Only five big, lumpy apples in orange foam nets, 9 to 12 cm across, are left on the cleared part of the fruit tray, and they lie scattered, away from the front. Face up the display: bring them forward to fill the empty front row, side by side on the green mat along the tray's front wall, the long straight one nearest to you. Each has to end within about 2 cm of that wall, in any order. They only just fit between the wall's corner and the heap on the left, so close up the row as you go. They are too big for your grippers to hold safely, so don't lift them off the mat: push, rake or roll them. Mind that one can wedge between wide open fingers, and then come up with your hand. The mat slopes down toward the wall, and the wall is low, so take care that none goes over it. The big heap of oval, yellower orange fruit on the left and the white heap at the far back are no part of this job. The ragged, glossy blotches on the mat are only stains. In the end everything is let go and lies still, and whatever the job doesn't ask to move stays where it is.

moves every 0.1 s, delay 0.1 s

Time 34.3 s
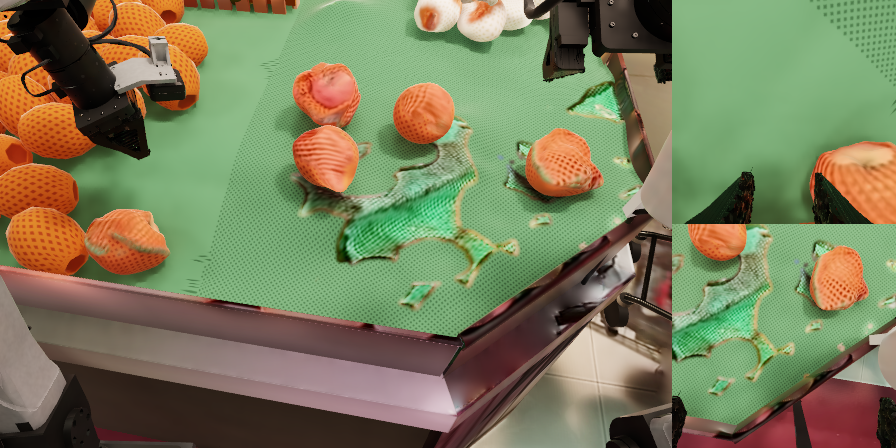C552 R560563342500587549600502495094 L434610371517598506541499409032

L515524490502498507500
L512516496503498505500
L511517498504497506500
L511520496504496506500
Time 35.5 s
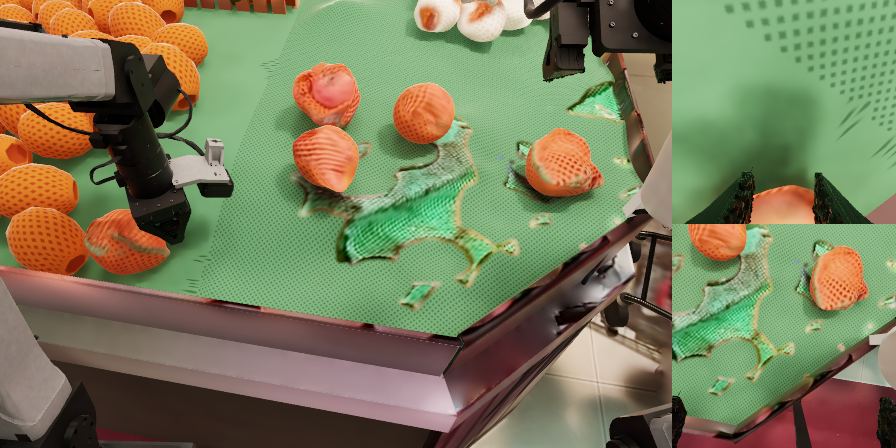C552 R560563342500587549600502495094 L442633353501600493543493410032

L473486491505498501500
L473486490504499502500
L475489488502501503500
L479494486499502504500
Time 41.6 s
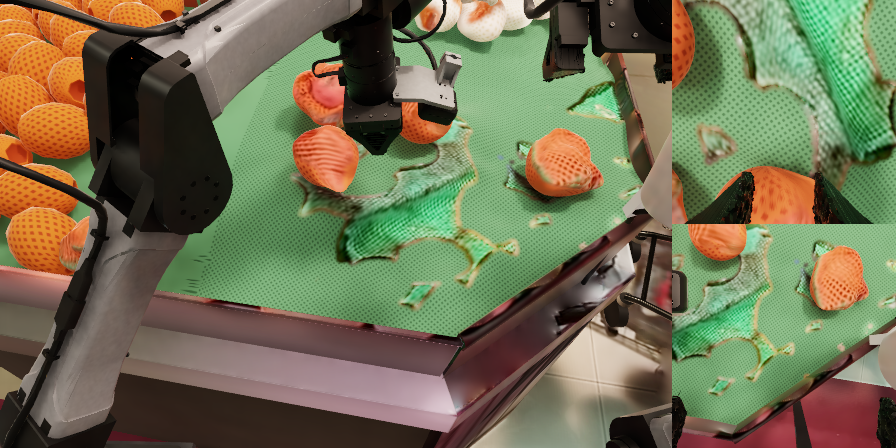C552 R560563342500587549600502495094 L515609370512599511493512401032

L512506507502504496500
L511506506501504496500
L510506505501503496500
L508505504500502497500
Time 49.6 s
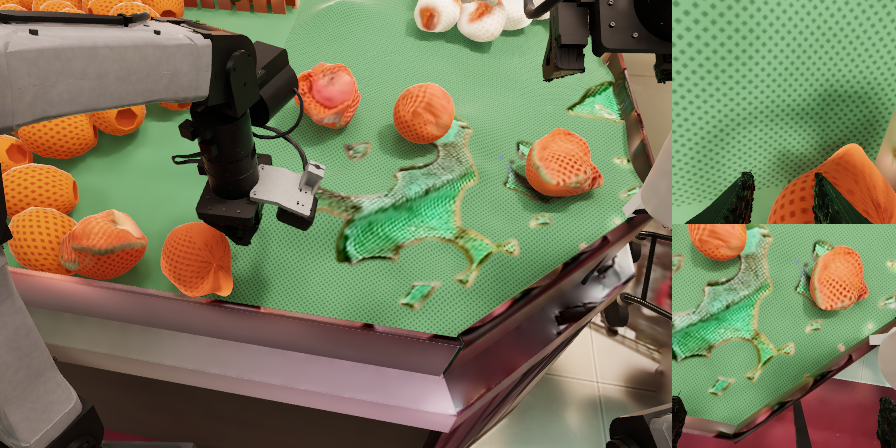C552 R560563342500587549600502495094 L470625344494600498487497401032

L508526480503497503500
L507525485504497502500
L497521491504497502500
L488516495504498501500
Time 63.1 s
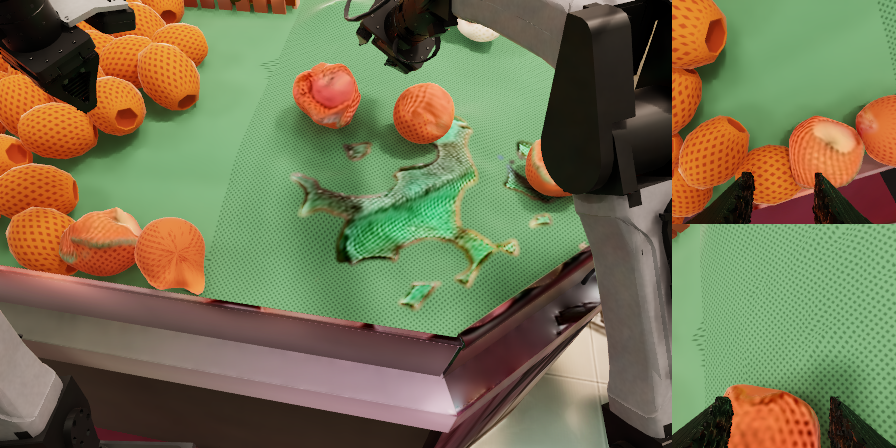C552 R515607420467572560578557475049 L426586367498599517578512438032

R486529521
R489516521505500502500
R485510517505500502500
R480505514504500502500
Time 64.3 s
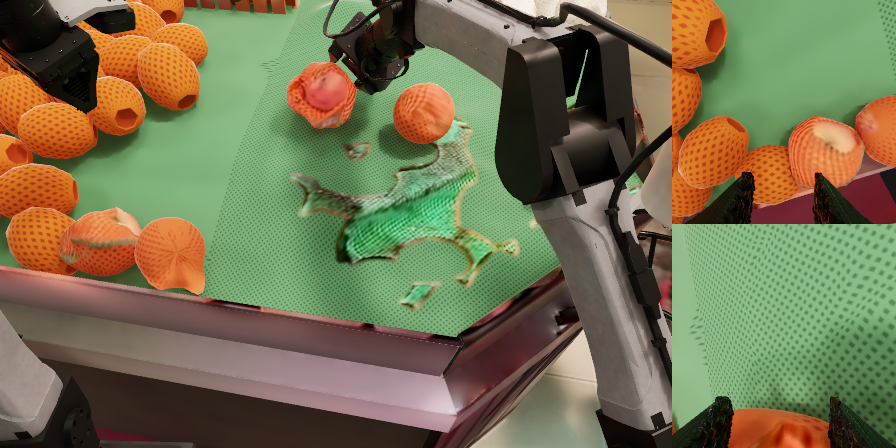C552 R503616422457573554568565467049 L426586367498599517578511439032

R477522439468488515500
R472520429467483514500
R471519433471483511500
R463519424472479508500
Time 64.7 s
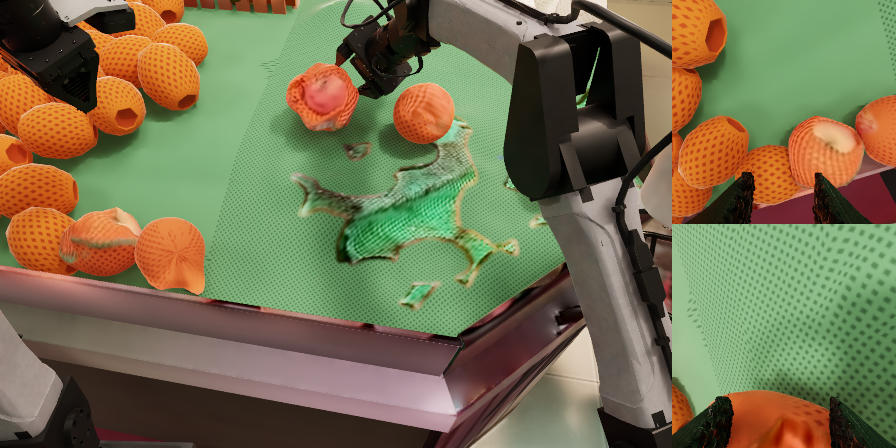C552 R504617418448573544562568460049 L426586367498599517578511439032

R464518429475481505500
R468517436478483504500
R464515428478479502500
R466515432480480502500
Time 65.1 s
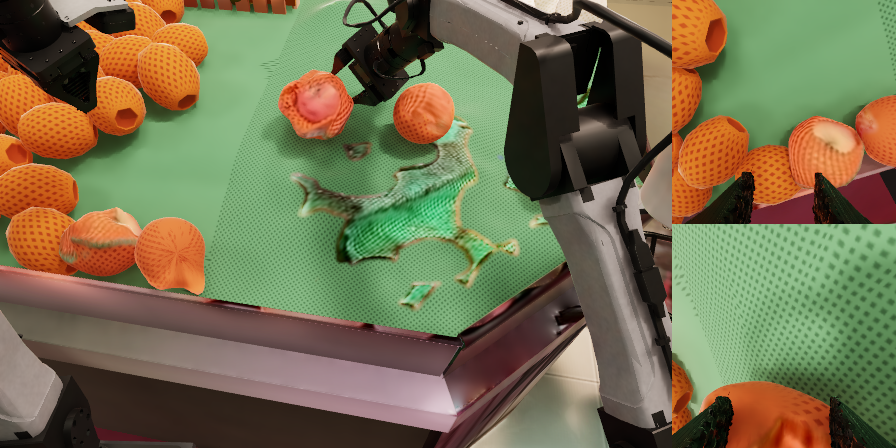C552 R502618413442574535561567458049 L426586367498599517578511439032

R468515436481481501500
R464517428481480498500
R466517431482481497500
R468518434481483498500
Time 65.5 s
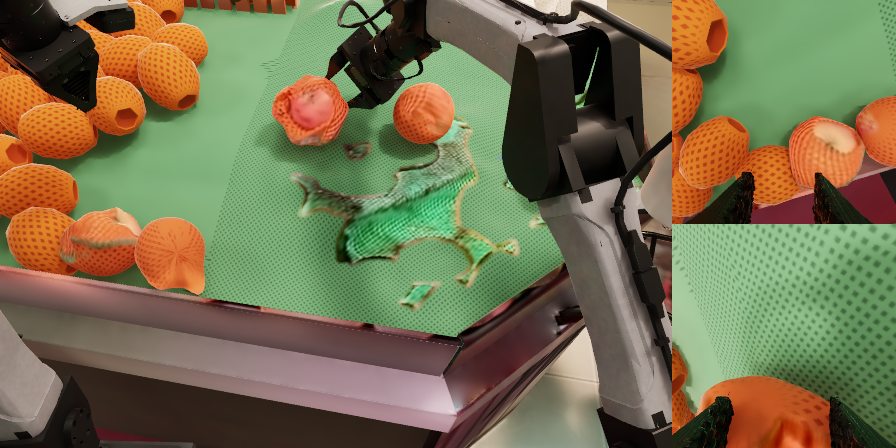C552 R500617410440574530563567461049 L426586367498599517578512439032

R470520437481484498500
R464524427480482495500
R464525428480482495500
R466525429480483496500
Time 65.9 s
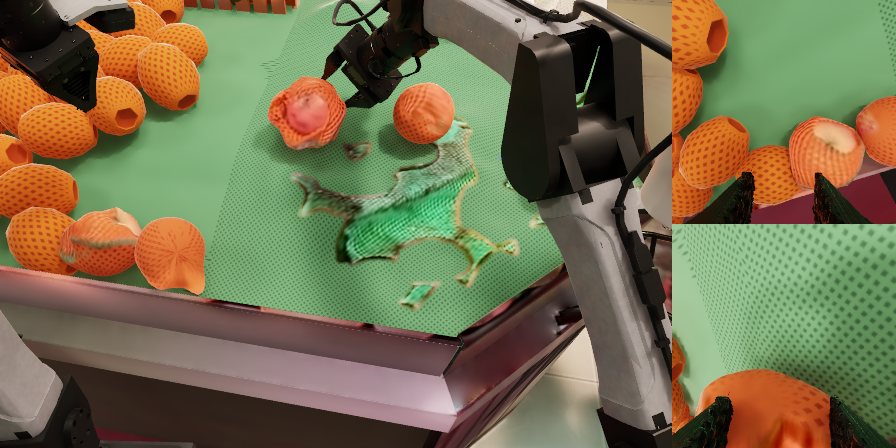C552 R499616408441575529566566464049 L426586367498599517578512439032

R467527431478484497500
R469529433478485498500
R469531435478486498500
R470531437478486499500
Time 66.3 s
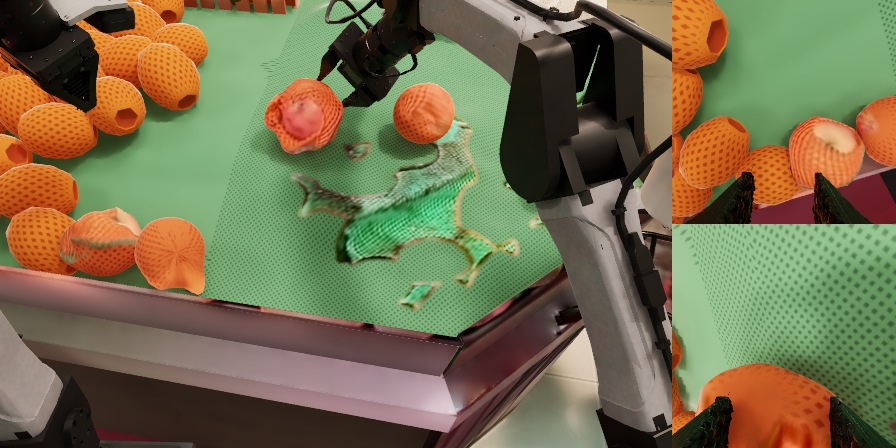C552 R498615406442576528568564466049 L426586367498599517578512439032

R470532437478486499500
R470532438478487499500
R470532438478487499500
R470532438478487499500
R470532438478487499500
R470532438478487499500
R470532438478487499500
R500500500500500500500
hold
R497501497
R497503495
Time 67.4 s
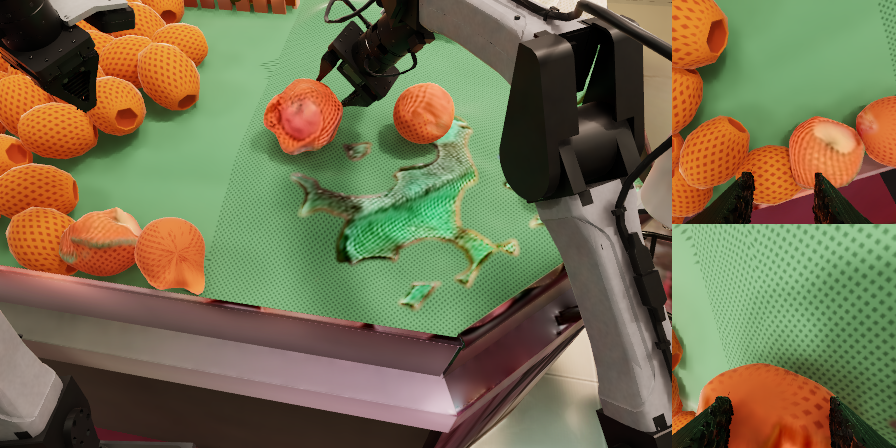C552 R498614406442577528569564466049 L426586367498599517578512439032

R497503495
R496503495
R495501491500496499500
R493499488502494498500
R490495481506488496500
R486491473510483493500
R483487466512479490500
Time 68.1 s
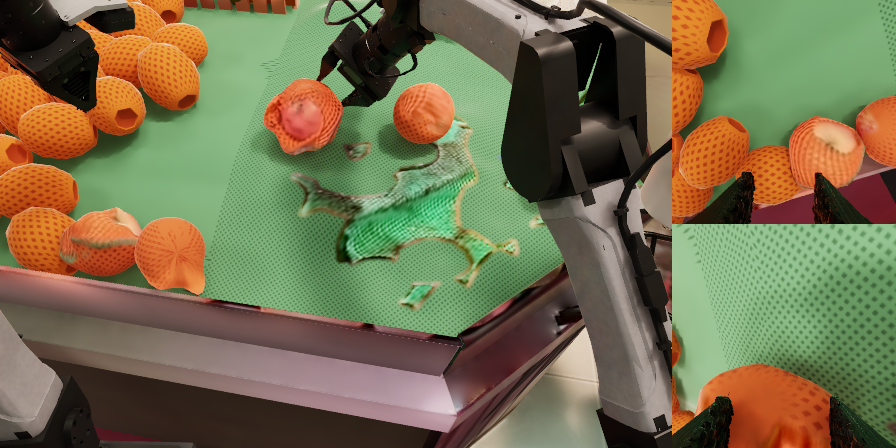C552 R497614406442576529570564470049 L426586367498599517578512439032

R481485461513477487500
R481486459512477485500
R484489458511477483500
R483489455509478481500
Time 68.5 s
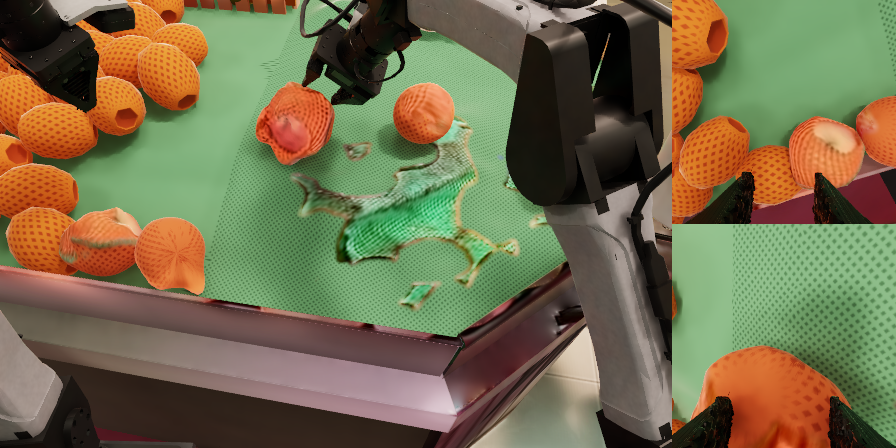C552 R493609400446578532581558493049 L426586367498599517578512439032

R484492450507479478500
R486496446505481476500
R487500444503482474500
R489506442502485472500
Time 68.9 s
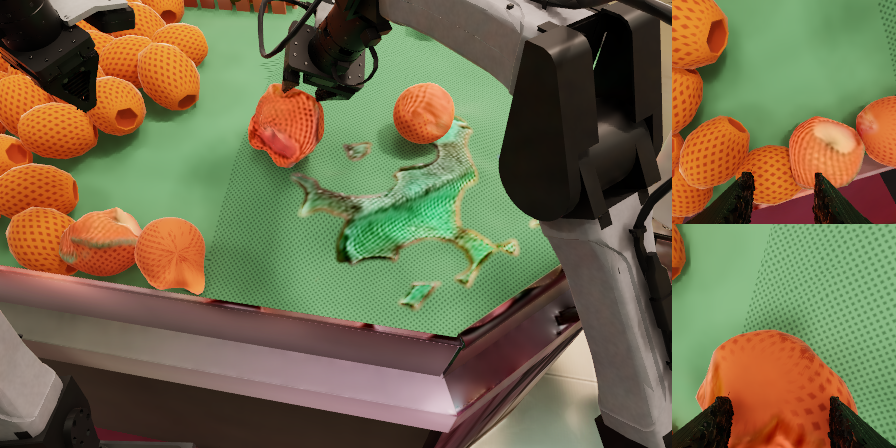C552 R487604394454582536589544512049 L426586367498599517578512439032

R491512442500487471500
R496520443499491469500
R500526446499494468500
R508530455499497469500
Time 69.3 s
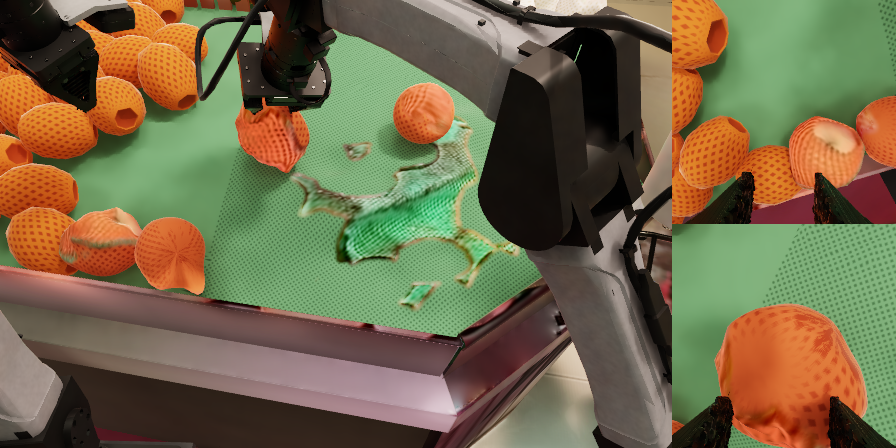C552 R477600378470587540594520528049 L426586367498599517578512439032

R515531466499500470500
R523515487500504477500
R524495504502506484500
R522477513504506491500
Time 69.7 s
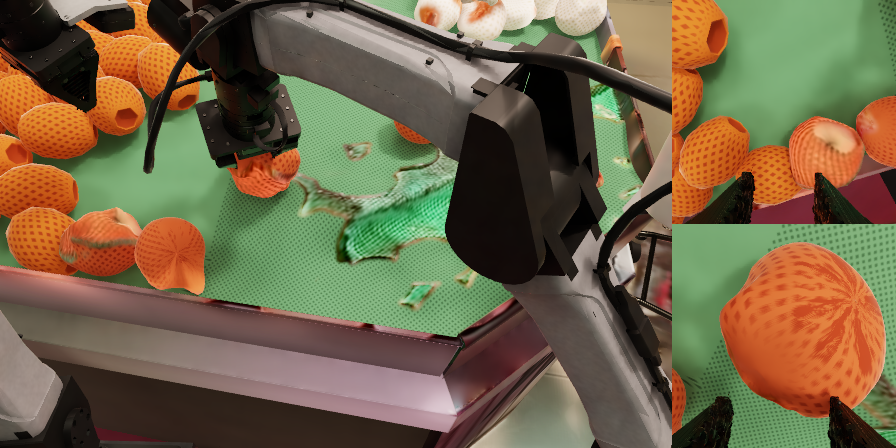C552 R473606363486593535594501535049 L426586367498599517578512439032

R521468511505506495500
R523480507503505494500
R523495506501505493500
R521507507500505492500
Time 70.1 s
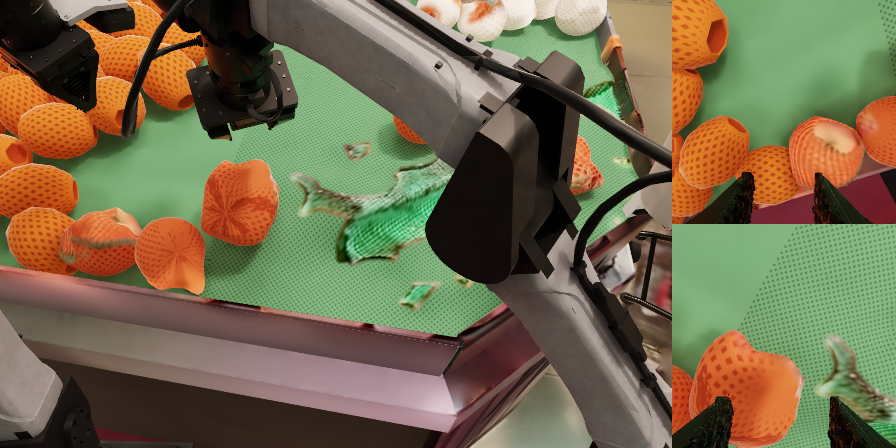C552 R474595365486591539594500534049 L426586367498599517578512439032

R519507508500505493500
R517506510501505494500
R516506510501505494500
R513503509502504496500
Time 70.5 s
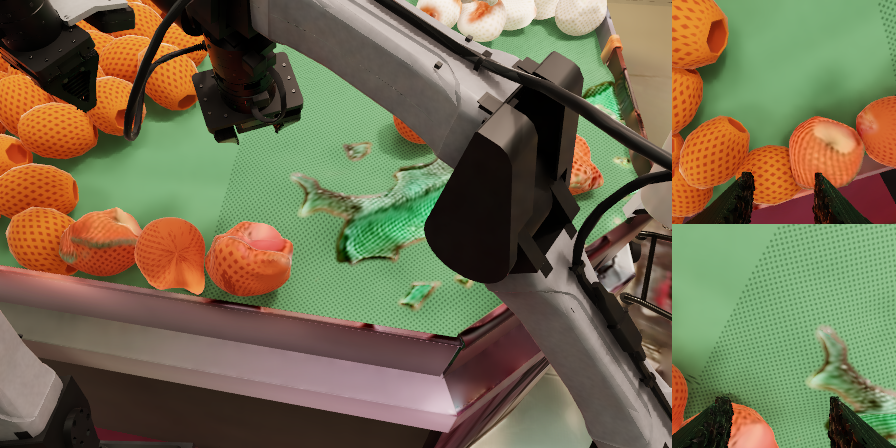C552 R476597365489592538594497533049 L426586367498599517578512439032

R508500506502503498500
R503499502
hold
hold
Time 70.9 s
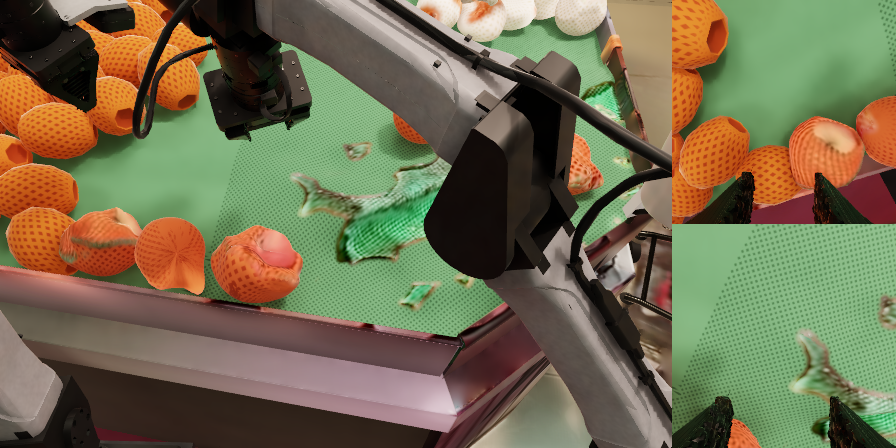C552 R479597367494592540595494530049 L426586367498599517578512439032

hold
R498497500
R498495500
R498494500
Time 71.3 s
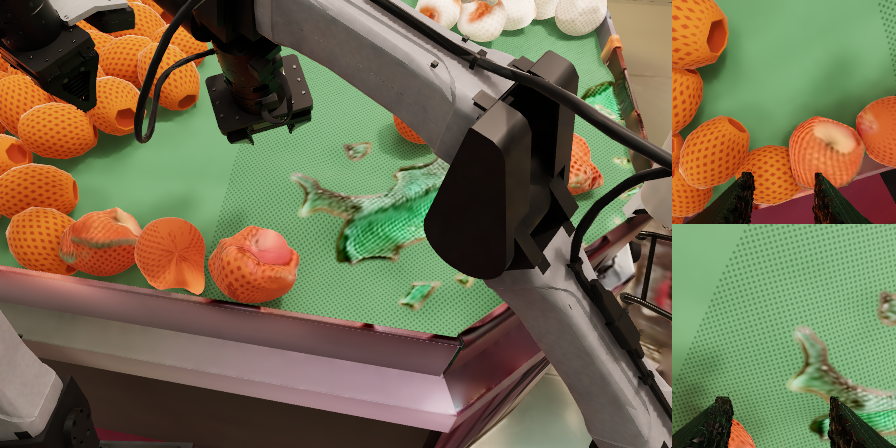C552 R479599366495592539595493530049 L426586367498599517578512439032

R497494500
R497492501
R498492500
R509493508501504502484
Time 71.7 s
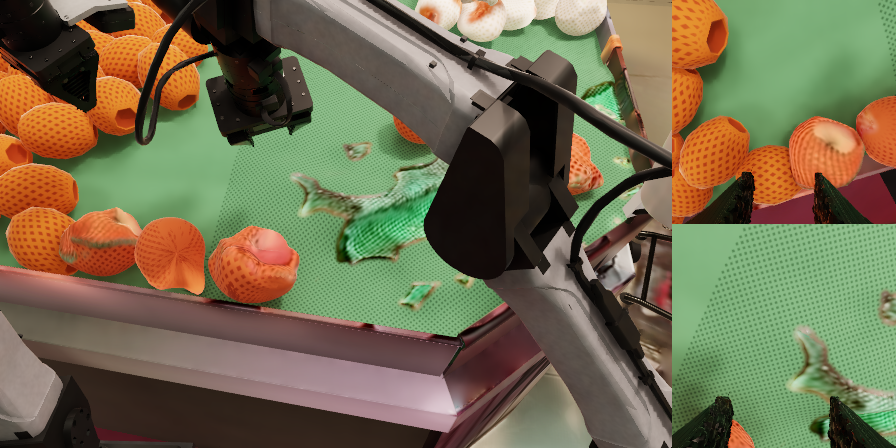C552 R479599367495592539595493530049 L426586367498599517578512439032

R521494516502508502484
R533496523502512502491
R541496528502515503500
R539495530503515503500
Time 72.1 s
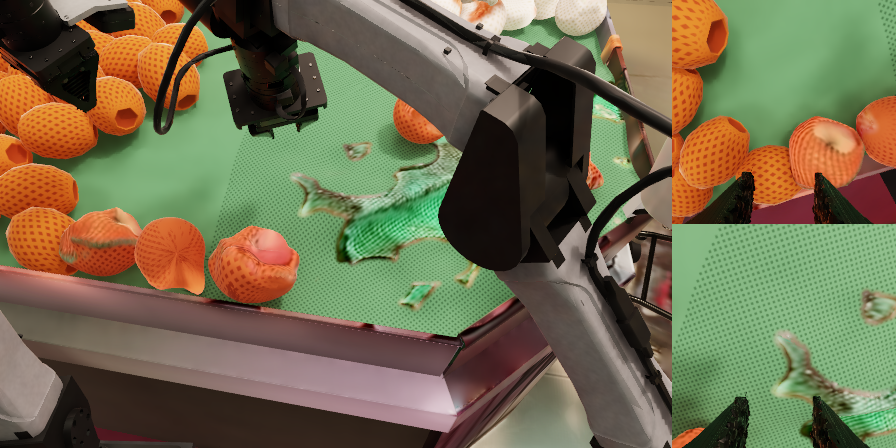C552 R486600371497592539597493522033 L426586367498599517578512439032

R537496529504515503500
R536498527504515503500
R537499526504515502500
R525496519504510502500
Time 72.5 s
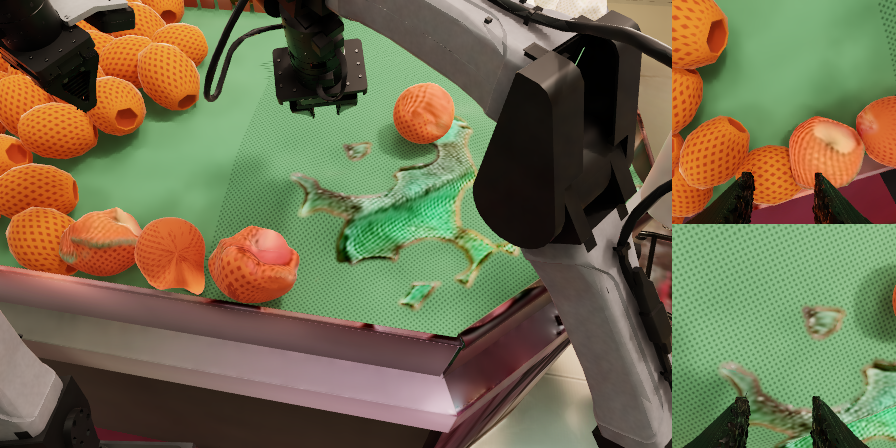C552 R498600379502591541600495506032 L426586367498599517578512439032

R526495520504510502500
R529496521504511502500
R535496524504514502500
R529497519503511501500
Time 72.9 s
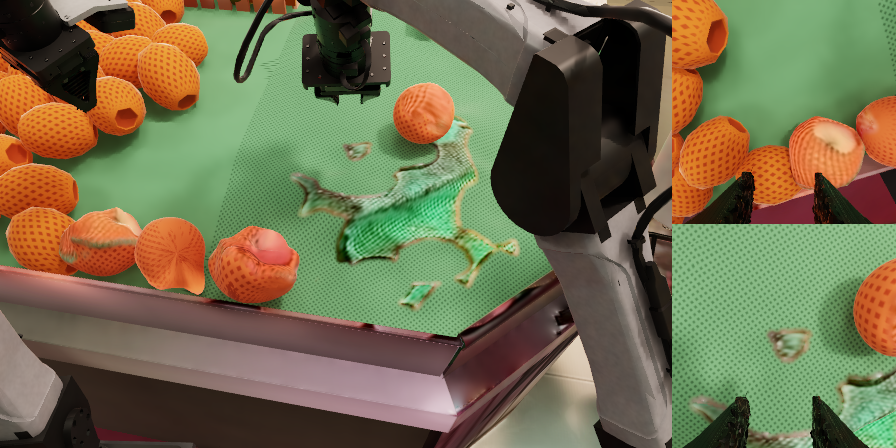C552 R506601386505590543600497495032 L426586367498599517578512439032

R530497520504511501500
R530499520504511502500
R535500524504513502500
R540500527505515502500
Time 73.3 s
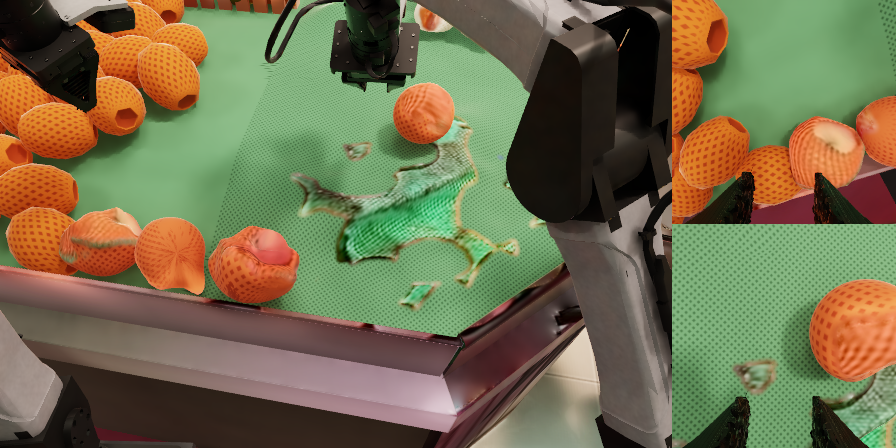C552 R516601392508589544599499483032 L426586367498599517578512439032

R542499529505516502500
R539501529505515502500
R525502521504510501500
R523506523504510501500
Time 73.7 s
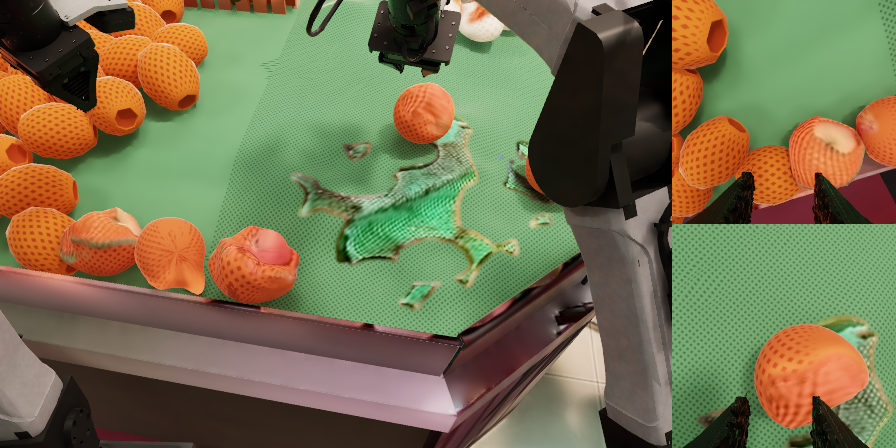C552 R529599400513587547595503467032 L426586367498599517578512439032

R523512523503510501500
R524513525503510501500
R526517525502510500500
R519520520500508499500
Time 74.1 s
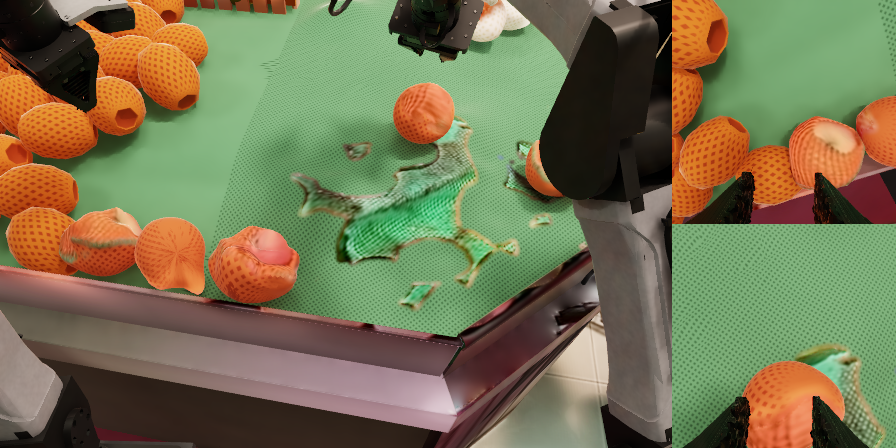C552 R537597405515585550591508459032 L426586367498599517578512439032

R513520516499506499500
R510519514499505499500
R511518513499505499500
R513519512498505499500
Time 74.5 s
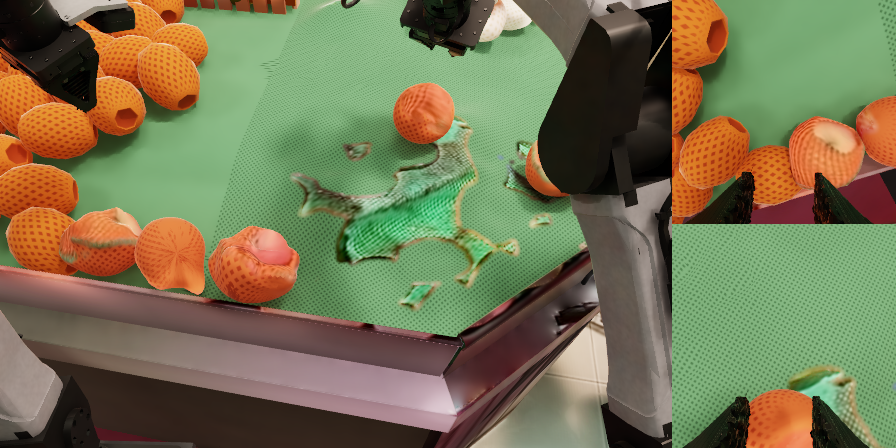C552 R540598409517584552588510454032 L426586367498599517578512439032

R513520511498505499500
R512520510498504499500
R511521509497504499500
R510521509498504498500
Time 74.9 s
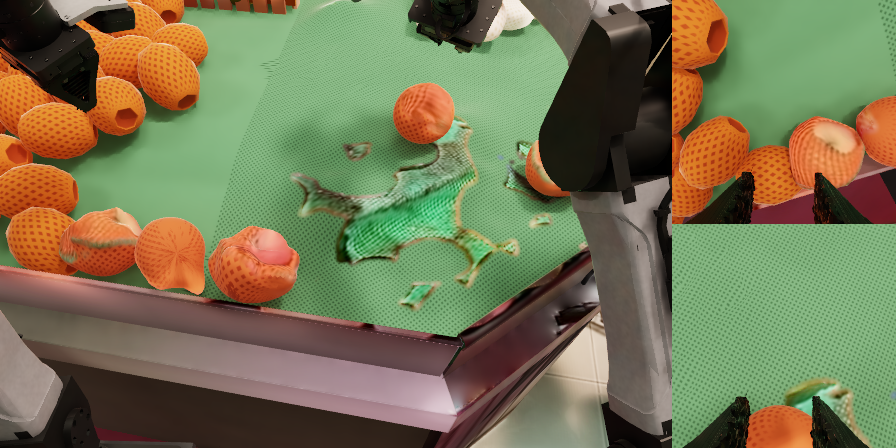C552 R543597411518583552586512451032 L426586367498599517578512439032

R508521508497503498500
R506521506497502498500
R505521506497501498500
R505520505497501498500
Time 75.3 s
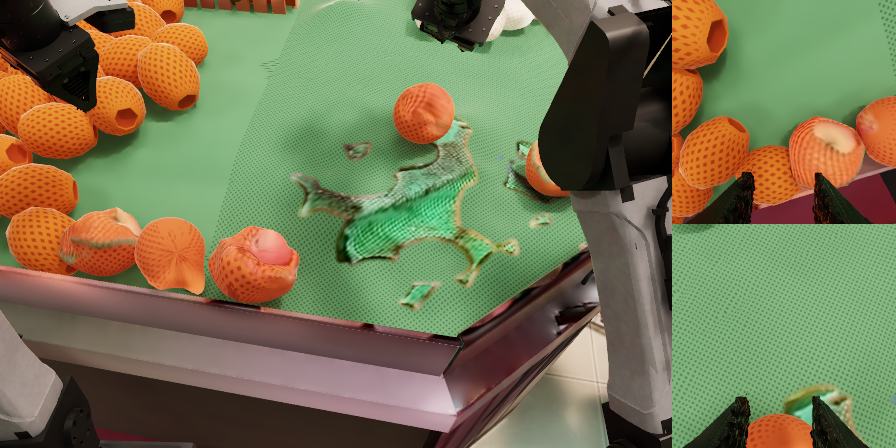C552 R544598412519583552585512449032 L426586367498599517578512439032

R505520505497501498500
R505521505496501498500
R504519504496501498500
R502513502
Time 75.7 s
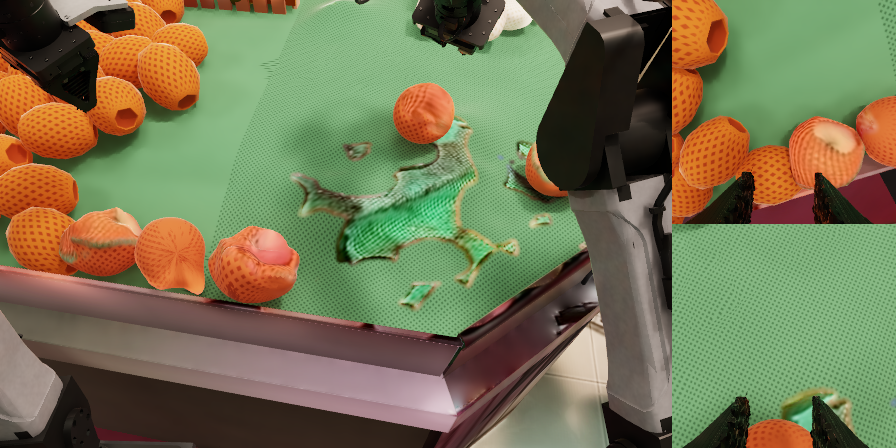C552 R545601413520584551585511449032 L426586367498599517578512439032

R501503499
R500495498
R500495498
R500497497
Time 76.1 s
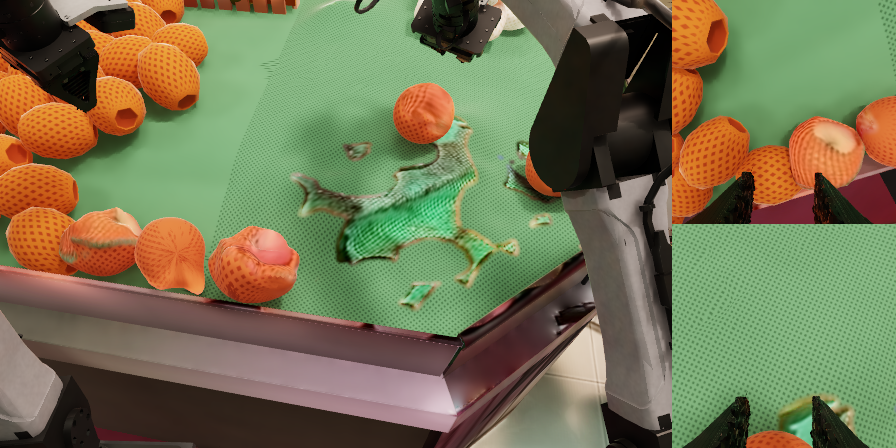C552 R546603414521584550585510448032 L426586367498599517578512439032

R500500496
R500500497
R500500498
hold
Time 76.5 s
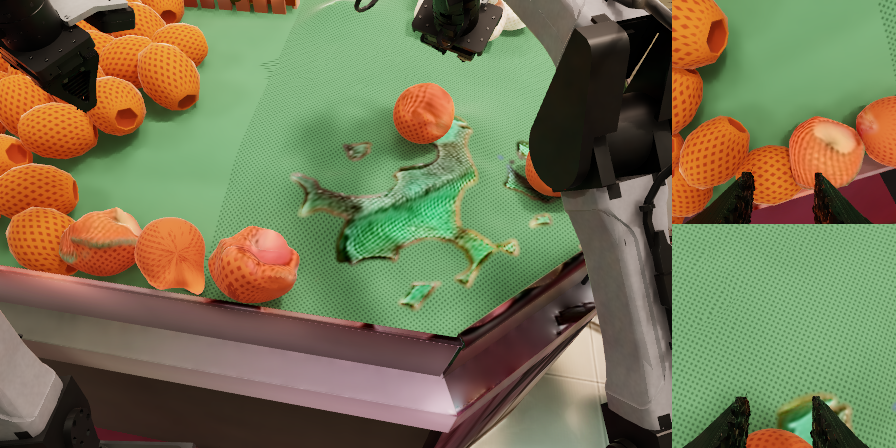C552 R546603413521584549585509448032 L426586367498599517578512439032

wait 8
R498513502498498504500
R498528504496496507500
R497541506494495509500
R496546509494494511500
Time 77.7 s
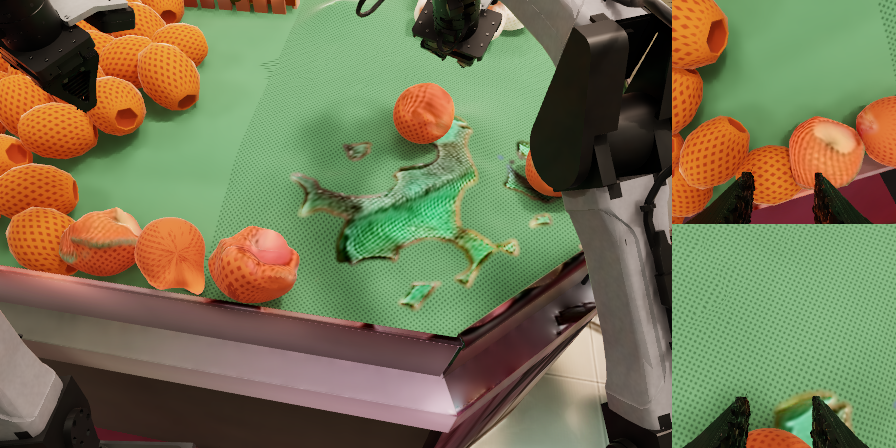C552 R546607413520586547585509448032 L426586367498599517578512439032

R491538511496494512500
R486540509496493511500
R481535498496494508500
R478527488496495506500
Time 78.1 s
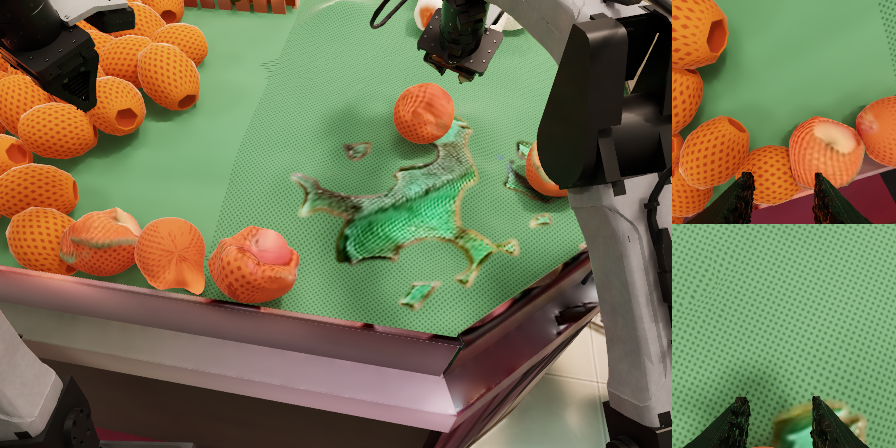C552 R546615414512589544585514449032 L426586367498599517578512439032

R476513481498496505500
R473498476500496505500
R467493465499496504500
R463489457498496504500
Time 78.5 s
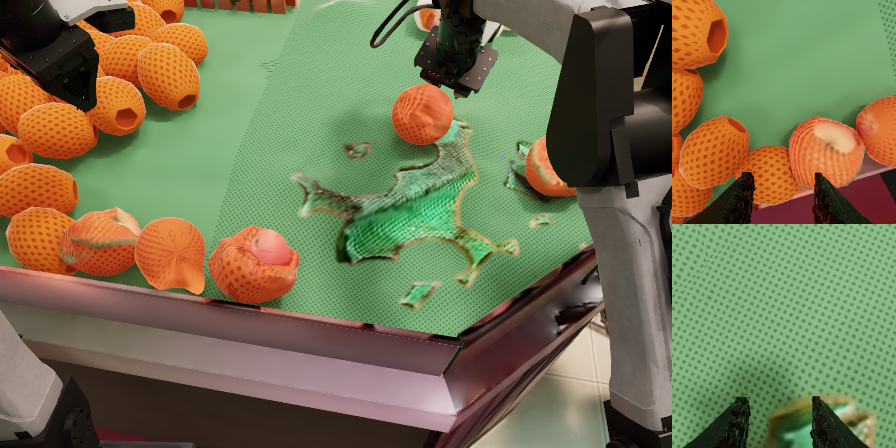C552 R545619412510589544585515450032 L426586367498599517578512439032

R462488453497497503500
R465486454497498503500
R474489462497499503500
R478490461498501503500
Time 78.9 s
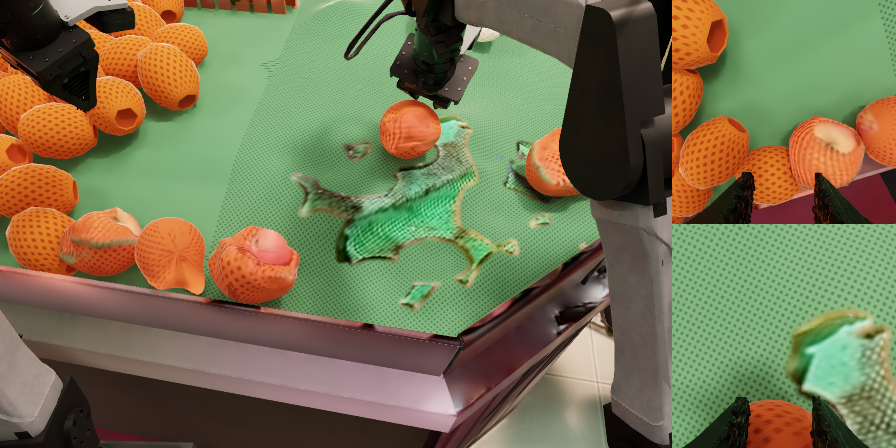C552 R534614400508589544587516453032 L426586367498599517578512439032

R478491458498501503500
R478493460498501503500
R473497458497500503500
R472501456497500503500
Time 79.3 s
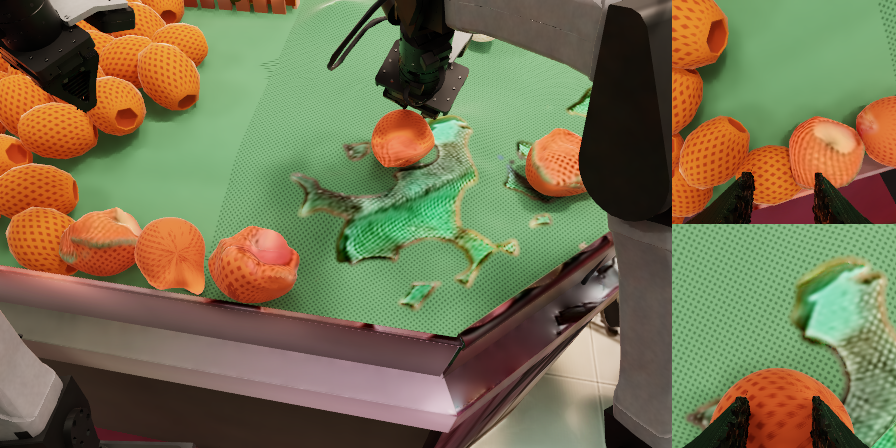C552 R529611391508589545587516453032 L426586367498599517578512439032

R475504459497500503500
R472509457496500503500
R471514457495500504500
R475515463494500504500
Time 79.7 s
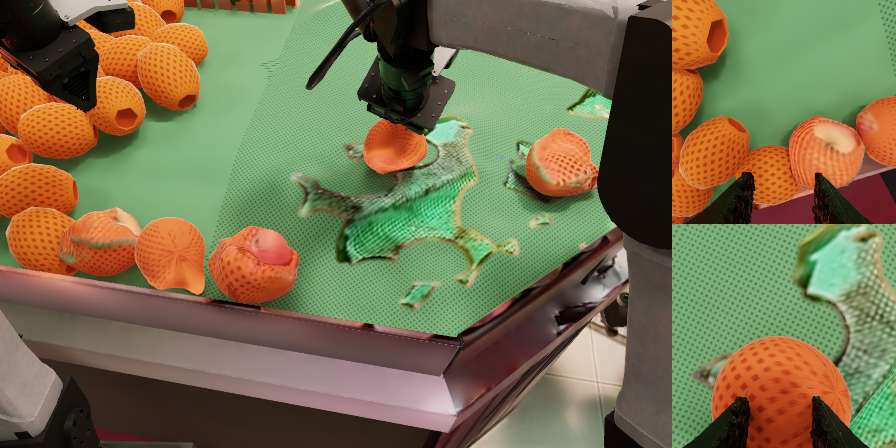C552 R524609382511588547587515452032 L426586367498599517578512439032

R481504471494499505500
R487492480493499505500
R492480484493499505500
R492468487495499505500
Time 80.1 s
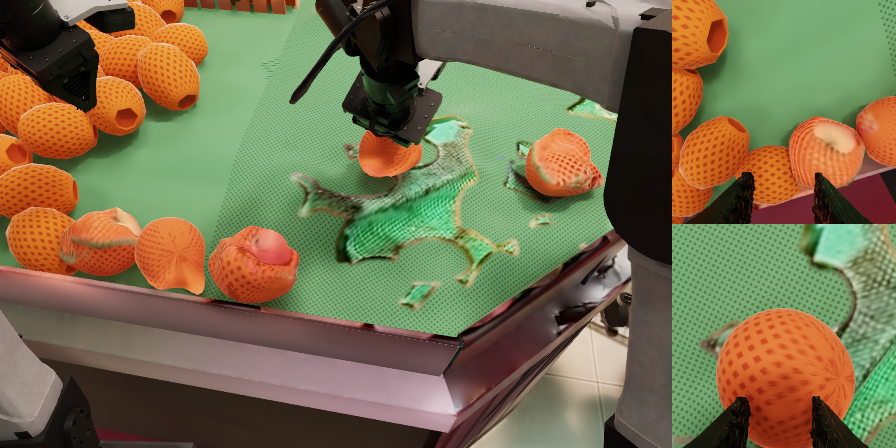C552 R520608376510588546587515452032 L426586367498599517578512439032

R493475490496499504500
R496489488496499502500
R498501487495499501500
R497503489495499501500
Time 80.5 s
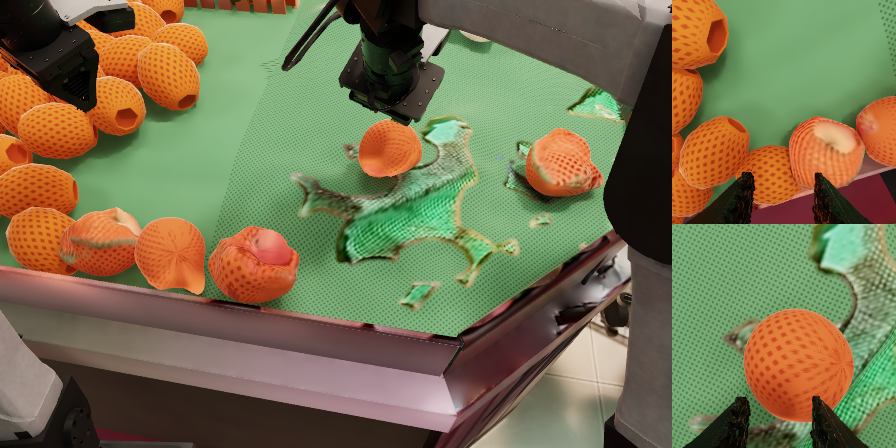C552 R519600376508589546586517452032 L426586367498599517578512439032

R496502491496499502500
R495501492497499502500
R495501494498500502500
R496500496
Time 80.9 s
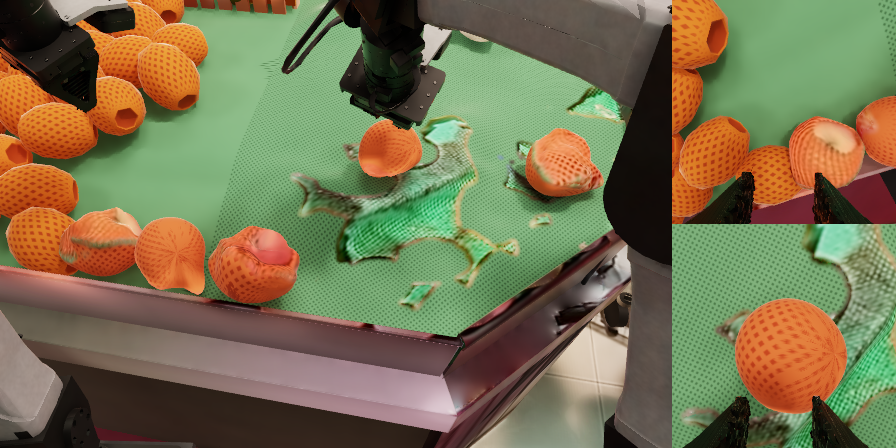C552 R518601374508590543587515452032 L426586367498599517578512439032

R498499498
hold
hold
R500498501
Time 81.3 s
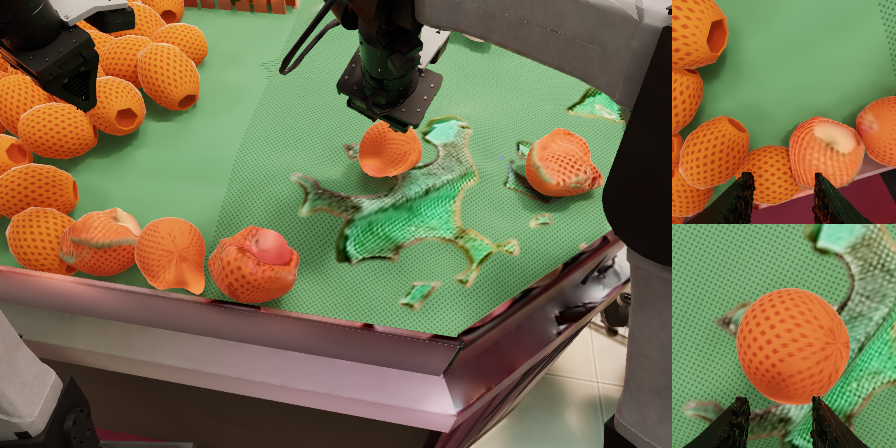C552 R517601373507590542586516452032 L426586367498599517578512439032

hold
hold
R500498501
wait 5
R509502512497501501500
R518504524494501502500
R516507523494501502500
R521525524490500500500
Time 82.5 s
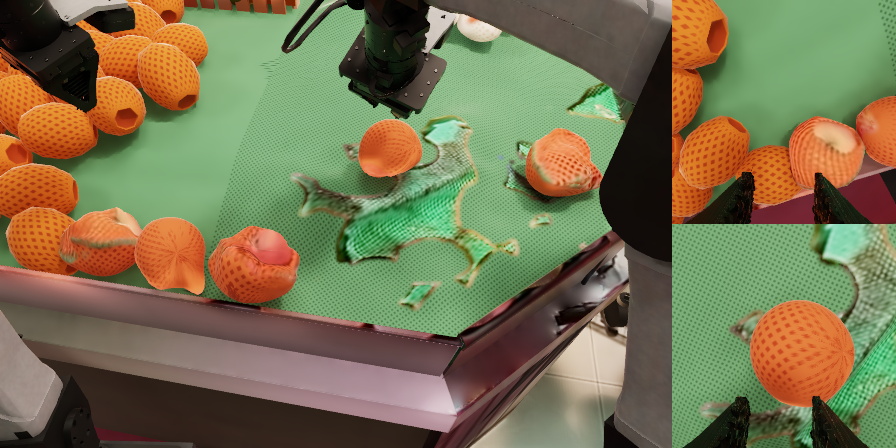C552 R519597377504590543584520450032 L426586367498599517578512439032

R520537521486499499500
R520540527485498501500
R516533519488498500500
R515538515488498501500
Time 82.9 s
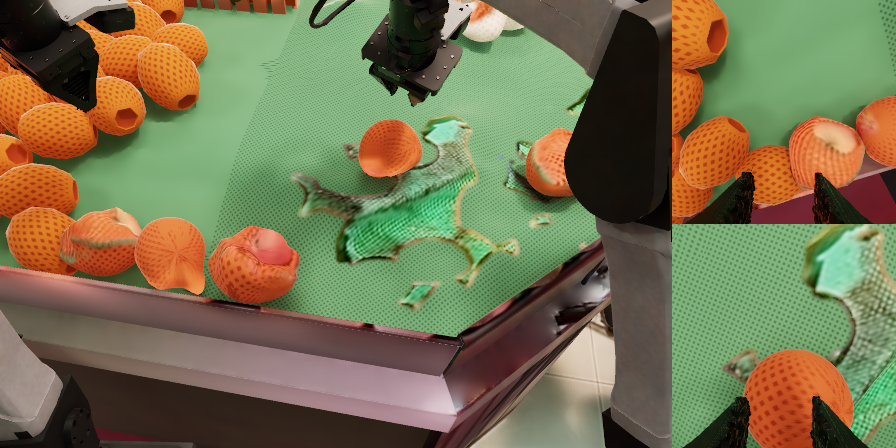C552 R525602387504593537582518446032 L426586367498599517578512439032

R511542512487497501500
R509546515487498502500
R509553513486498501500
R510556509485499501500
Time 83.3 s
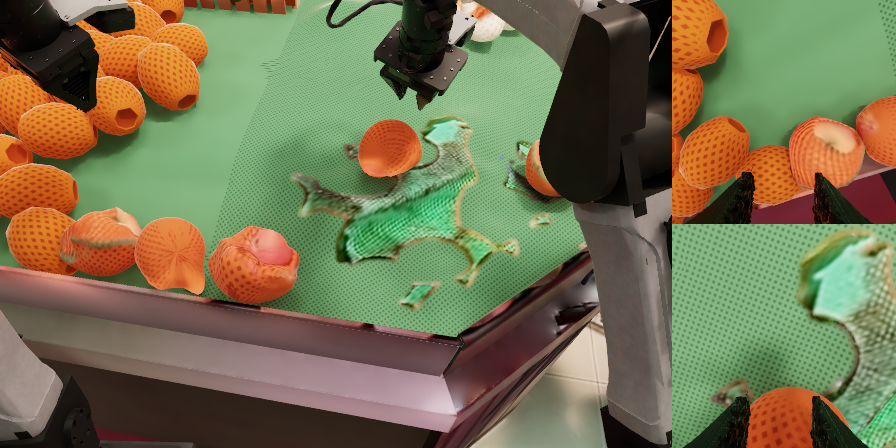C552 R528610393502596530581516444032 L426586367498599517578512439032

R504549501487499501500
R498544494489498502500
R492530484491498501500
R488523478493498501500
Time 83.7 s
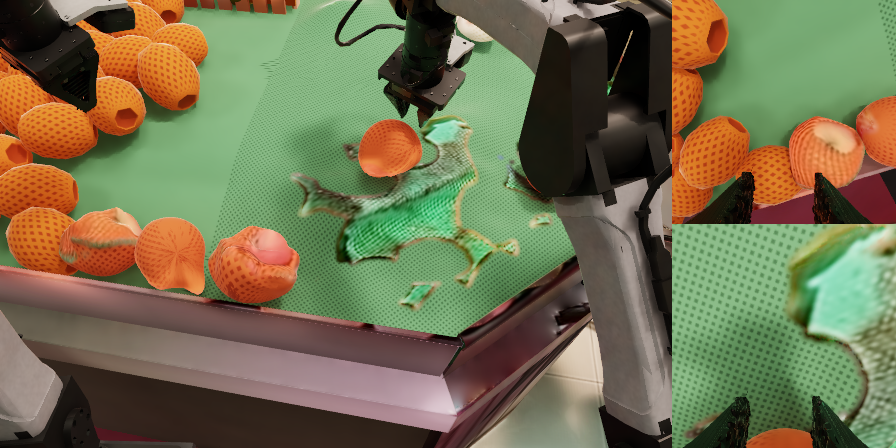C552 R530620394501598521580512441032 L426586367498599517578512439032

R485512474495499500500
R479498471
R472489462496498501500
R469485456496498501500
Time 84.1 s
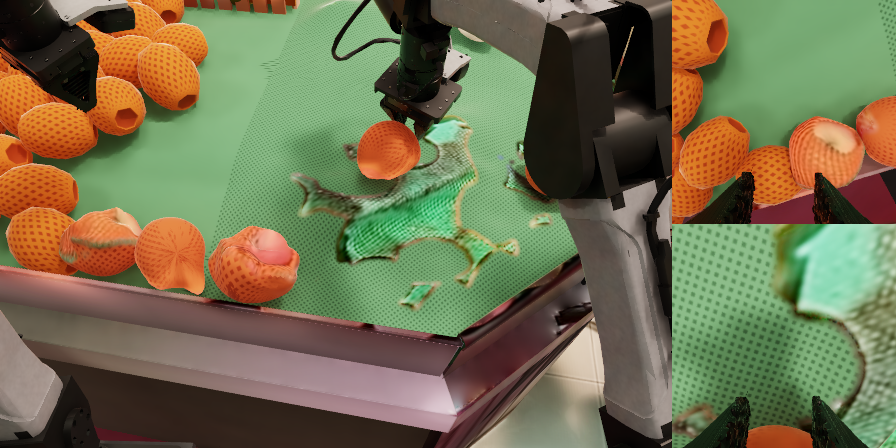C552 R527621390502598520580511441032 L426586367498599517578512439032

R471484453495499501500
R474485451494500501500
R480489457494501501500
R481494456493501500500
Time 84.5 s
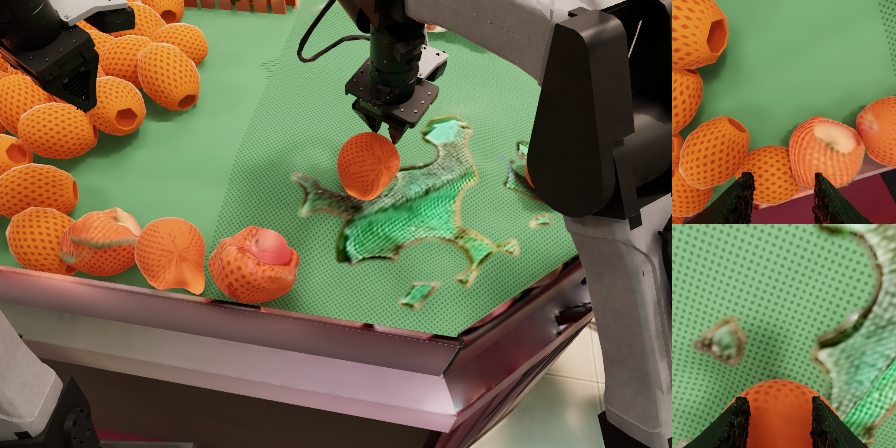C552 R517613380500598522581513443032 L426586367498599517578512439032

R481499453493502500500
R483502455493501499500
R480507452492501500500
R477513450492500499500
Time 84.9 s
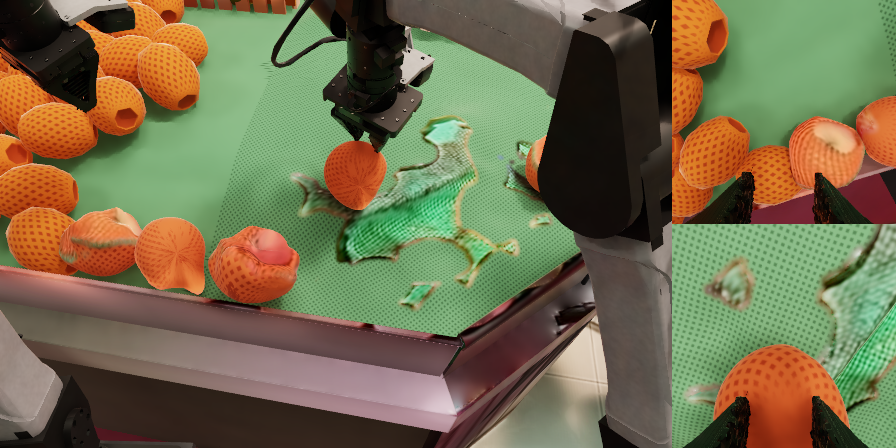C552 R511609371500597523581514443032 L426586367498599517578512439032

R481517455492501499500
R478523454491500499500
R478527457491501500500
R482527464492501500500
